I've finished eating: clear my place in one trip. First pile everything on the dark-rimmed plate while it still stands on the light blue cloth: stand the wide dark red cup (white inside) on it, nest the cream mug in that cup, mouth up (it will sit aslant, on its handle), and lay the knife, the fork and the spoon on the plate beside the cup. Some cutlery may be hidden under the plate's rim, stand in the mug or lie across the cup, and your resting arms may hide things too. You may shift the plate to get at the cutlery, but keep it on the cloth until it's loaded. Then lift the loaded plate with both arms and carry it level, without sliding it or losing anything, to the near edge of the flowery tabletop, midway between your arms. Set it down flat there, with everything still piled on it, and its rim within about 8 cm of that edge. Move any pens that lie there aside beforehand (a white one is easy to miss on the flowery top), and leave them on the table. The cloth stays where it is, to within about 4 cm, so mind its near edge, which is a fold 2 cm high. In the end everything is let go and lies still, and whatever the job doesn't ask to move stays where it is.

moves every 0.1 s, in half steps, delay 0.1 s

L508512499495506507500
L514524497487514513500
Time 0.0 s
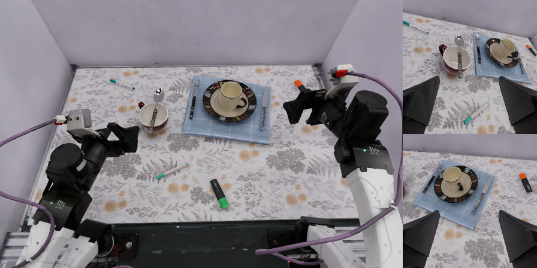C559 R571637362472522593596510527091 L446646345519512597592464487092

L524538496480522524493
L532546493475530532493
L539538489475536534490
L541526488477540536495
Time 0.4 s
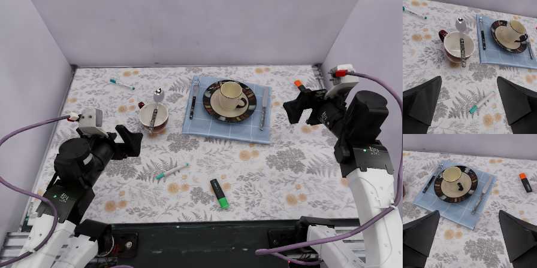C559 R571637362472522593596510527091 L447655345523527593594471485085

L545522486479542536492
L545524486479544536495
L543528486479544536492
L541528486479542534495
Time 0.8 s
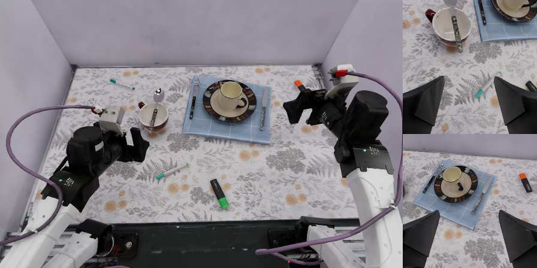C559 R571637362472522593596510527091 L452663343532546583595483473076

L541526486479542534492
L541526486479542534494
L539524487479542532492
L539524489479542532495
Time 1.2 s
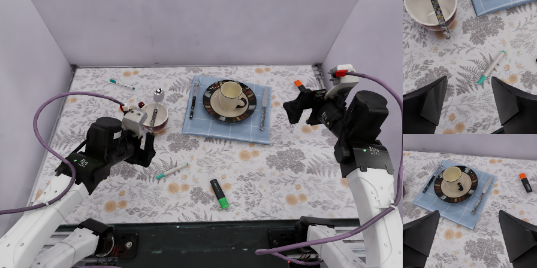C559 R571637362472522593596510527091 L458673342536566567590494458067

L537526489477542532492
L537528489477542532495
L535528491477540532492
L533530491477540532495
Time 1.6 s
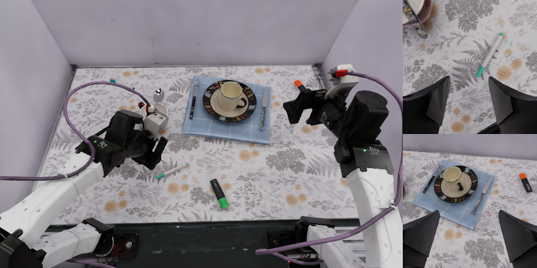C559 R571637362472522593596510527091 L463680340534580549582500442059

L531530491477538532492
L529530491477538532495
L529530489477538534492
L527528492477538532495
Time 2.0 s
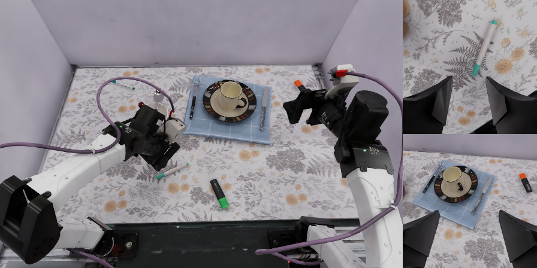C559 R571637362472522593596510527091 L468688339527591530570503429050

L519516492482528524500
L513512493484524521495
L511506493488522519495
L516506495487524517500
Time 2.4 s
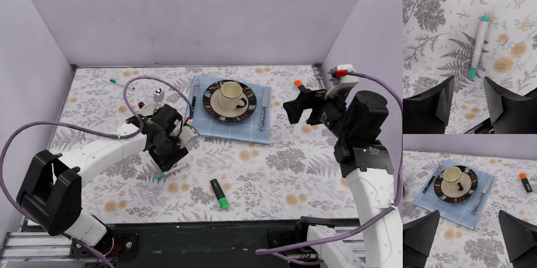C559 R571637362472522593596510527091 L471694338518597517560502420044

L513506493487522517500
L509504493489518515500
L509500493489516513500
L512500495491516513500
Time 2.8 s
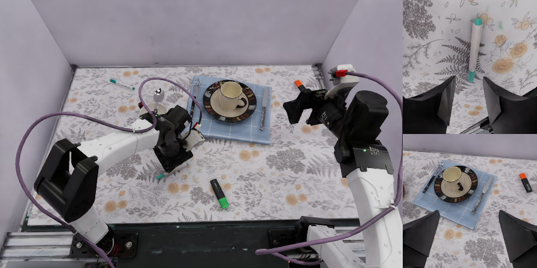C559 R571637362472522593596510527091 L473697337512599509553502415042

L512500495489516513500
L510498495491514511500
L506492495495512507500
L502488496496508504500
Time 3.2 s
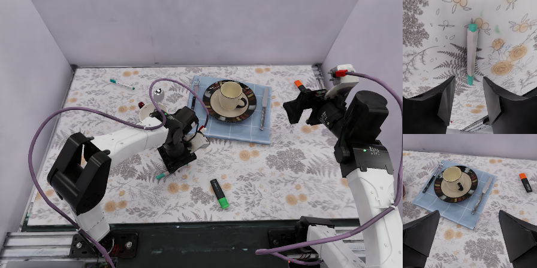C559 R571637362472522593596510527091 L474699337507600504549500413042

L502484496498508502500
L502484496498506502500
L504484498498506500500
L504486498
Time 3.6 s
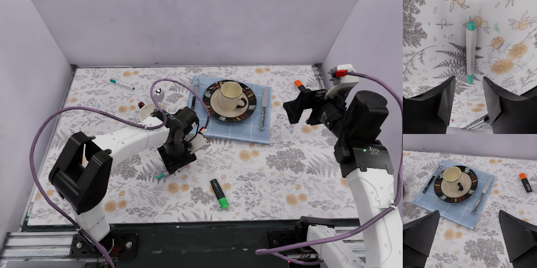C559 R571637362472522593596510527091 L474699337506600503548500412042

L502492498
L502496496
hold
hold
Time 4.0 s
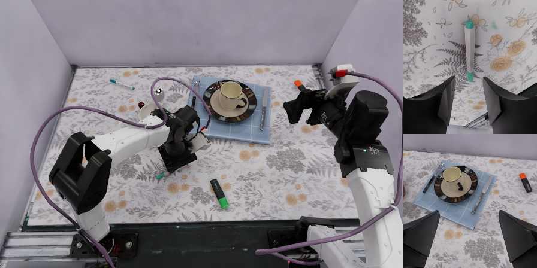C559 R571637362472522593596510527091 L474698337505600503546500411042

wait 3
L504514504
L506526503
L508534503502502498500
L508534501
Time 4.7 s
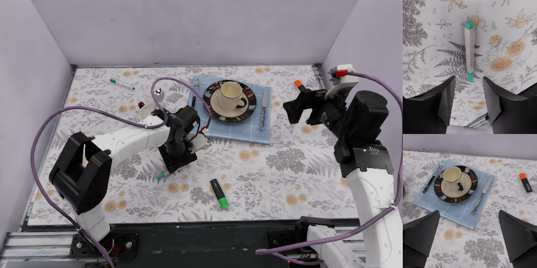C559 R571637362472522593596510527091 L474698337506600503546500411042

L504538496
L497540492
L493544493
L493544491
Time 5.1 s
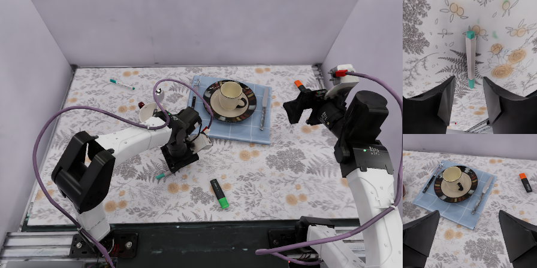C559 R571637362472522593596510527091 L476700338507600505545501411042

L493542493
L493542493
L493534493
L493530491
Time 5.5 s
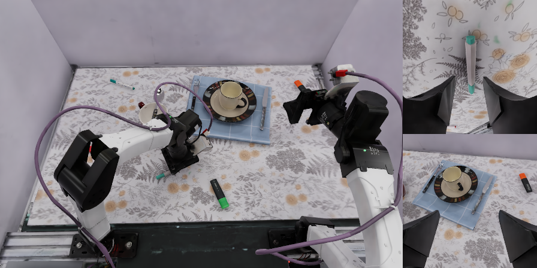C559 R571637362472522593596510527091 L476703338507600505545501411042

L493524491
L493522491
L491522489
L491522489494500505500
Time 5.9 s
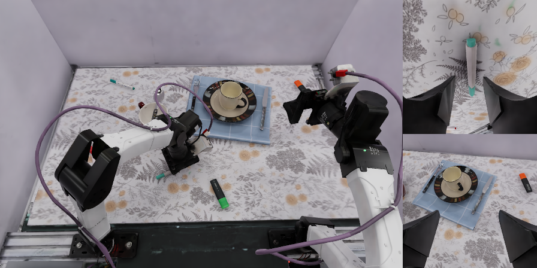C559 R571637362472522593596510527091 L476704338508600505545501411042

L491520489
L495512494
L498506496
hold
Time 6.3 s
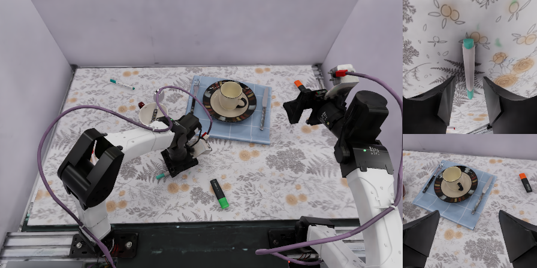C559 R571637362472522593596510527091 L475707337505600503545500411042

hold
hold
L500498500500500500460
L500498500500500500460
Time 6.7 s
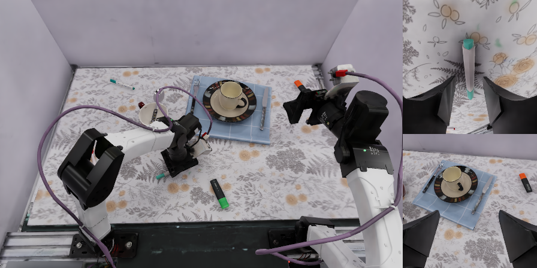C559 R571637362472522593596510527091 L475707337506600503545500411035

L500498500500500500472
L500498500500500500489
L500498500500500500489
L500498500500500500489
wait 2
L500478500
L500458500
L480444502502494500490
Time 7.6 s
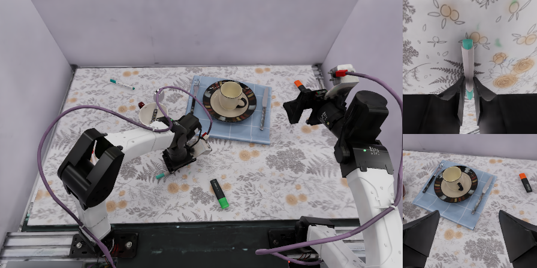C559 R571637362472522593596510527091 L475707337505600502545500411012

L466430507504490498490
L439432509506484495490
L419440513506480495490
L408456508504480498490
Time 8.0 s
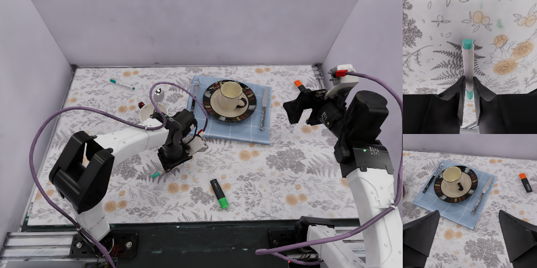C559 R571637362472522593596510527091 L470700337505600503548500413012

L402474499500480500490
L403486492498482500490
L403488494500480500490
L403492498502480500490
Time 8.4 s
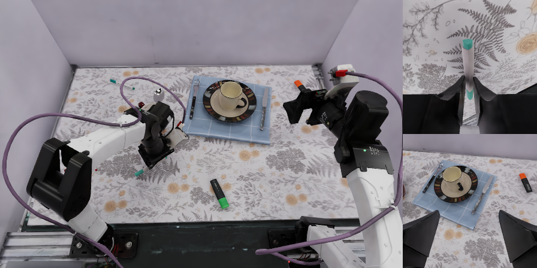C559 R571637362472522593596510527091 L456697337505600503559500419012

L405498498502482500490
L406502500502482500490
L412506502502484498490
L424506505506486497490
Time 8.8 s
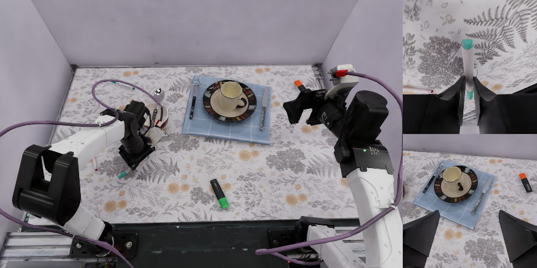C559 R571637362472522593596510527091 L441698336504600502568499427012

L438506507508490497490
L455502508508494497490
L469506511508496497490
L479512510508498497490
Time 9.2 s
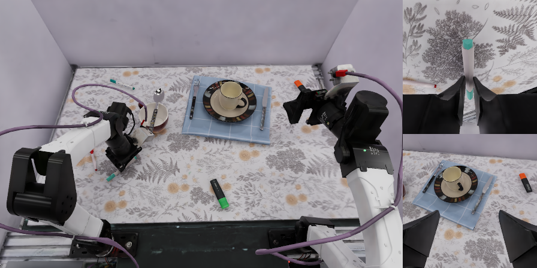C559 R571637362472522593596510527091 L432700336504600502572498431012

L483516508506498497490
L487512507506498497490
L491512509506498499490
L495514507
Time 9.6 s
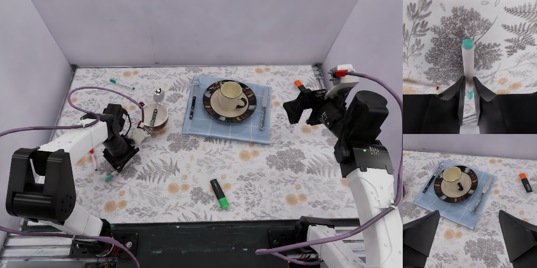C559 R571637362472522593596510527091 L430702337504600503573499431012

L494518505
L494520505
L494520505
L494516505
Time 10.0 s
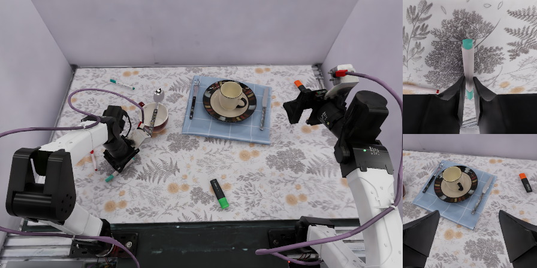C559 R571637362472522593596510527091 L429704337505600505573500431012

L496510504
L494506505
L494504503
L494504503
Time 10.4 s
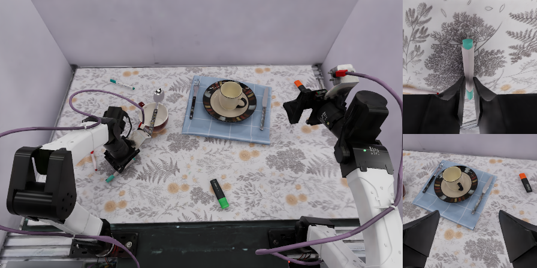C559 R571637362472522593596510527091 L429705337505600505573500431012

L494504501
L496504500
L496504500
L496502500
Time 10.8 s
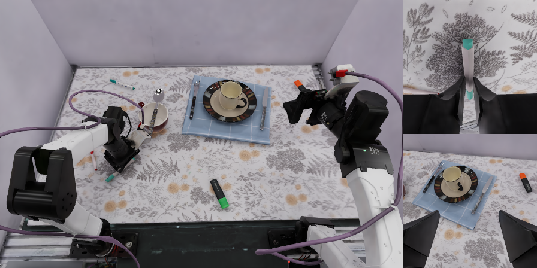C559 R571637362472522593596510527091 L429706337505600505573500431012

L498502498
hold
hold
hold
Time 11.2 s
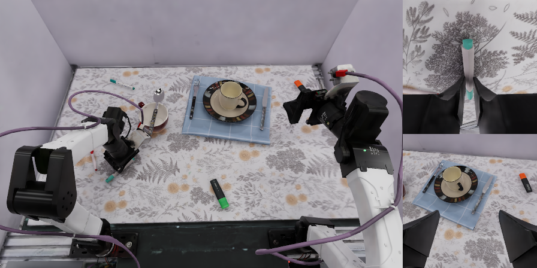C559 R571637362472522593596510527091 L429706337505600505573500432012

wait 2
R485516489492498497500 L500498502500500500516
R472532476483498493500 L500498502500500500516
R457550464473496488494 L500498502500500500515
R446560453467496485494
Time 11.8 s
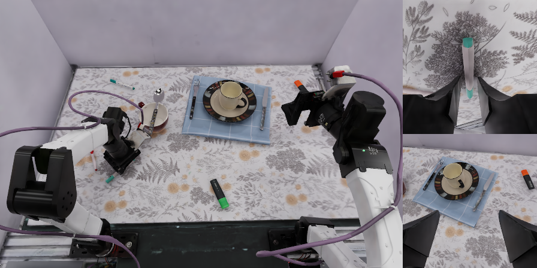C559 R568639360471527592596510527090 L429706337505600505573500432026

R456556456468498483495
R462556455468502483495 L500482502
R464554455468504481495 L500466502
R464548459470504483500 L500454502
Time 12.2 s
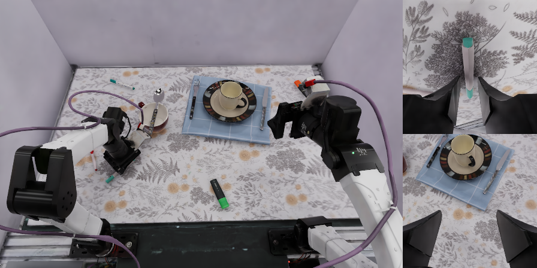C559 R559649353469544584595508531082 L429706337505600504573500432027

R462550459468504483500 L505440514506496497500
R464550459469506485500 L510430521512494495500
R464546461471506485500 L512430525514492495500
R462546457469506485492 L525432538519484492500
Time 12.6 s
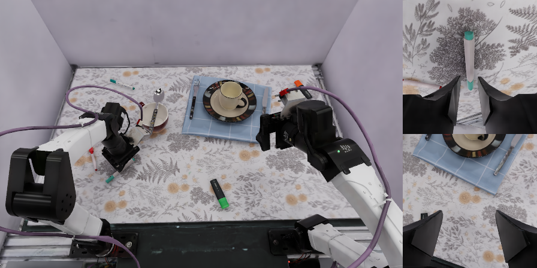C559 R551658346470560574594505533081 L429701338505600505573500432027

R462546459469506485492 L534436549523478488500
R462542461471506487494 L539442555525474486500
R460546459471506487495 L546438562531474483500
R458546457471506485495 L550436570535472483500
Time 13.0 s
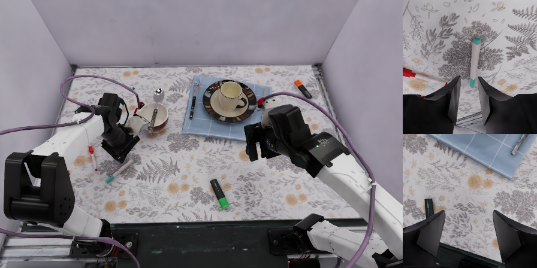C559 R544667340474574562594504534072 L431694344507599513579503438027

R460540459473504486500 L550436572537472483500
R458542457471504487495 L551430580541472482506
R458544457471504487500 L552428584541470482506
R458542459473504486500 L549428582541472482500
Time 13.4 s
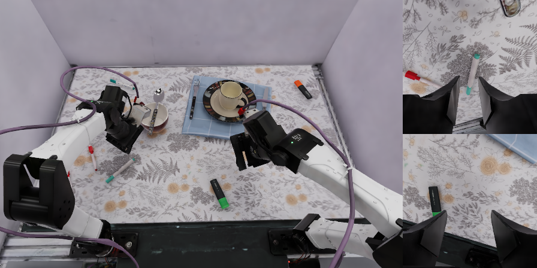C559 R536676333479585549593503536066 L437690351510596525585505448030

R454546456471502485500 L550426588543470482500
R454546454471502485500 L548428588543470482500
R454542456471502487500 L542430587543470484500
R452544452469502487492 L542430591545468484500
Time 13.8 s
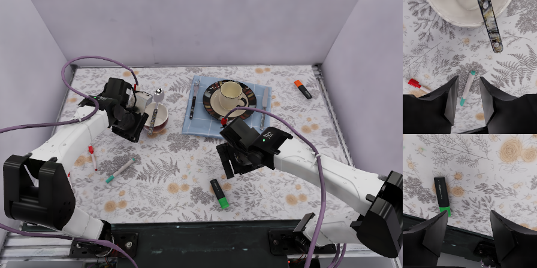C559 R529684327486593535593501536064 L443684360512592538591505459032

R449546448467502487492 L544432592545466484500
R451540448469500487494 L542434589543468484500
R458536452471500488500 L542442593543468484505
R468526457475500490500 L540456591541470484505
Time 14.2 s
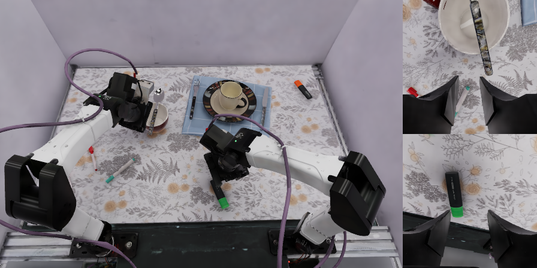C559 R521692321492598521593500537056 L449679368512584552595505470033

R475518464479500492500 L536466585539472487500
R481512468483500493500 L533466575535476487500
R490504475488500495500 L526470566533478489500
R496498478492500495500 L521478556527480490500
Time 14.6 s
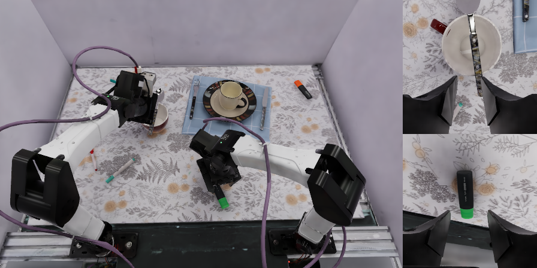C559 R517697318495599512593500537056 L453677376510577563598504480036

R501492484494500497500 L520486548525484492500
R501492486496500496500 L518492541521486492500
R501494486496500496500 L517496537519486492500
R503494486495500494500 L517496535517488492500
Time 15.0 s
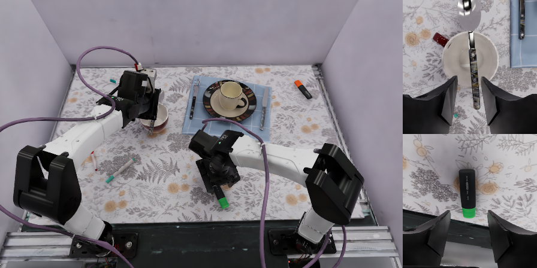C559 R517697318495599511593501537056 L455677381508572569599502486036

R501494488496500496500 L517498533518488494500
R501496492 L514496527516490495500
R504500496 L510494521514490495500
R504502498 L508490519512492495500
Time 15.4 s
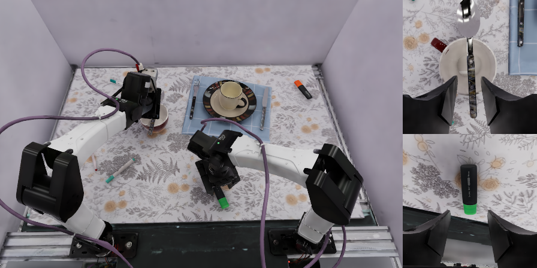C559 R517696316496599509593500537056 L457678383507570571599501489036

L508490517512494497500
L505490516510494497500
L507492513510494497500
L507494511508496497500
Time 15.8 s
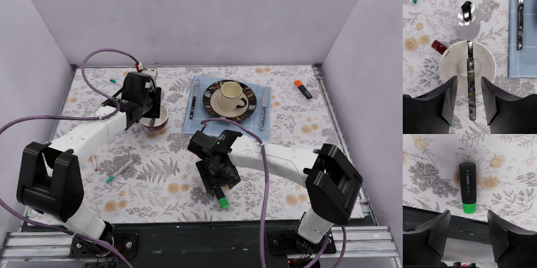C559 R517696316496600509593500537056 L457678384506568573600501490036

L505496508506496497500
L500498504
L500498502
hold
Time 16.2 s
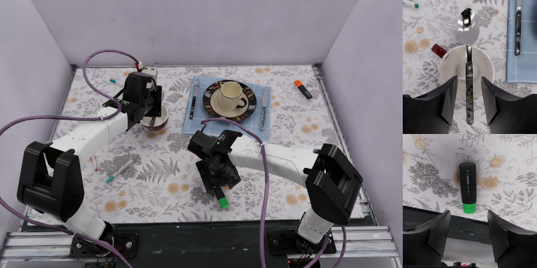C559 R517696316496600509593500537056 L458677386506566575600500492036

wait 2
R498518500
R498532500
R498540500
R502536498
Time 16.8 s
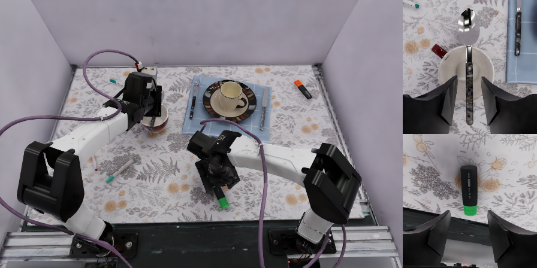C559 R516697316496600509593500537056 L458677386506565575600500493036

R502530498
R500526498
R502528498
R504530496
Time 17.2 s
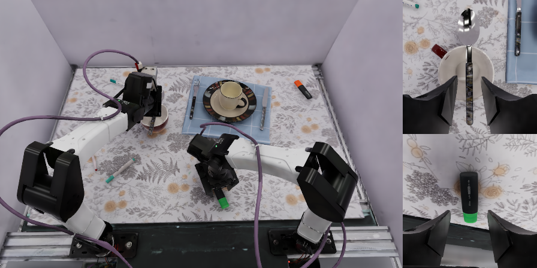C559 R516701316496600509593500537056 L458677386506565575600500493036

R504530496
R502528496
R502524496
R502518496
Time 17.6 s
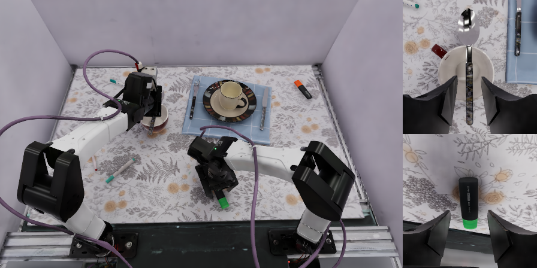C559 R516704316496600509593500537056 L458677386506566575600500493036

R504512496
R504508496
R505508493
R507508493
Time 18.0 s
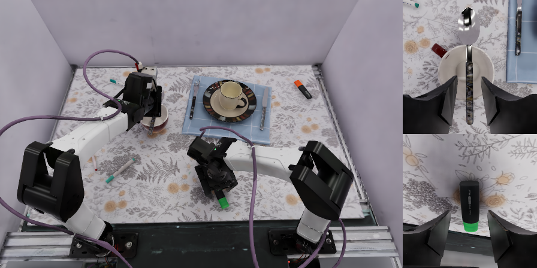C559 R516705317496599509593501537056 L458677385505566575600500493036

R505508493
R504504498
hold
hold
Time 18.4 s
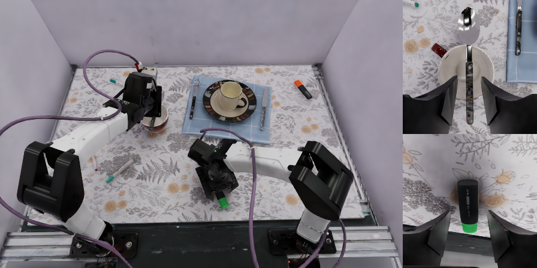C559 R517706316496600509593500537056 L457677385505566575600500493036

hold
R500500500500498500460
R502500500500498500460
R502500500500498500460
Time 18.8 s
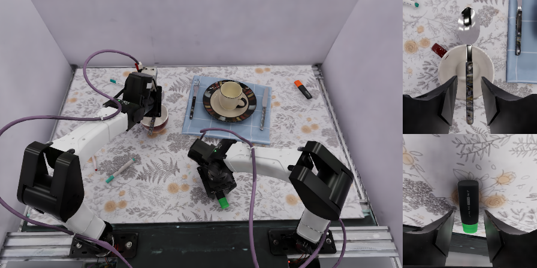C559 R517706316496600509593500537035 L457677385505566575600500493036

R502498500500498500475
R502498500500498500475
R502500500500500500475
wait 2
R502480500
R502460500
R518448502
R531438507
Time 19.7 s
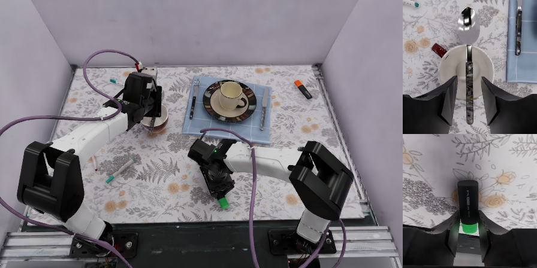C559 R517706315497600508593500537026 L457677385505566575600500493036

R552444518502504504490
R572460524502506504490
R580478521
R590492514498502498490
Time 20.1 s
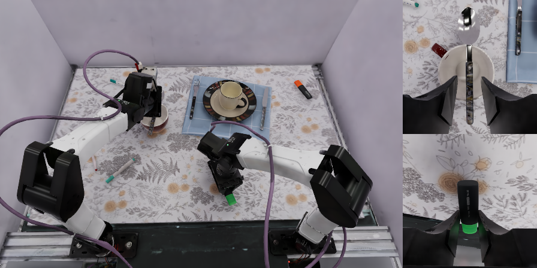C559 R525700317496599510594501535026 L457677385505566575600500493036

R586494515498500498490
R586494515
R588492518502500502490
R588492518502500502490
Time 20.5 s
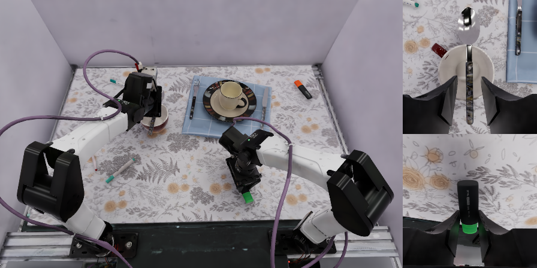C559 R538700319497600508595500531026 L457677385505566575600500493036

R584492519
R574492520502498502490
R566494516
R555496511500496500490
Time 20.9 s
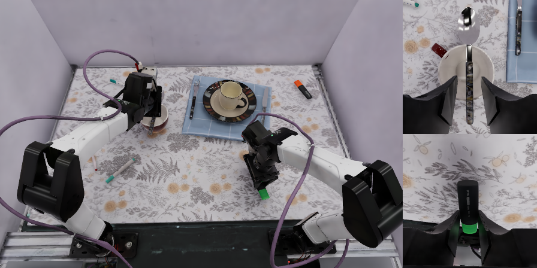C559 R552700322497600509596500528026 L457677385505566575600500493036

R541496508
R527504506
R516512505
R512516505
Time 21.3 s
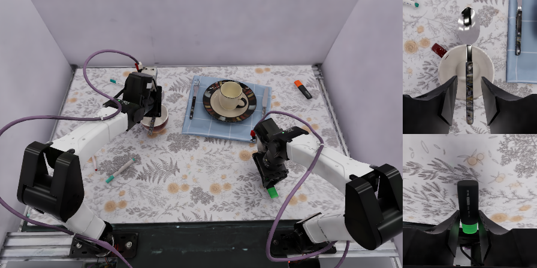C559 R558700323498600508596499528026 L457677385505566575600500493036

R507510509
R503510512
R499510512
R499516510
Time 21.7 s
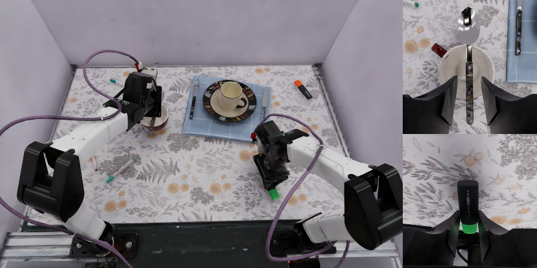C559 R559702322498600508595499530026 L458677385505566575600500493036

R499518508
R501516508
R501510508
R499504510
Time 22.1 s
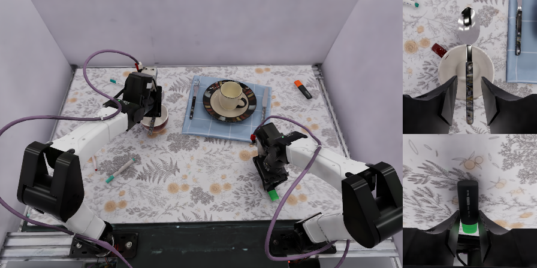C559 R559705322498600508595499530026 L458677385505566575600500493036

R499502508
R501502508
R501502506
R500500504
